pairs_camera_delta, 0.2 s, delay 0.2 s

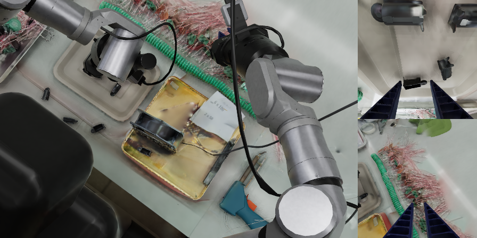R 103 -195 1028, -29 -51 81, 91 -41 8, 19. L -225 -169 1227, -35 -5 93, -53 83 -15, 49. Camera 1197, 0 -17 -98

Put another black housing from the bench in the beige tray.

R: position x=+0 y=+0 z=+0 rotation rx=+0.0 ry=+0.1 rz=+0.1 grip=-1 | L: position x=+0 y=-1 z=+0 rotation rx=+0.4 ry=+0.1 rz=+0.8 grip=-19
